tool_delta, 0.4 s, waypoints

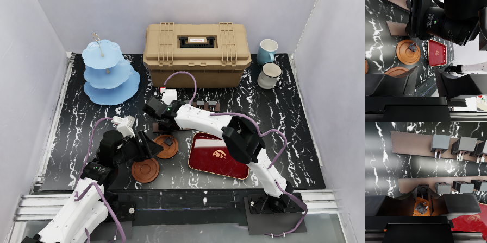R -54 910 500, -2 82 57, 100 -2 6, 31. L -100 823 355, 63 45 64, 69 -71 -18, 49. Camera 946, 0 87 49, 100 0 0

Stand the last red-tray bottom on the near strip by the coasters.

R505498501500502502489 L500500500500500500501
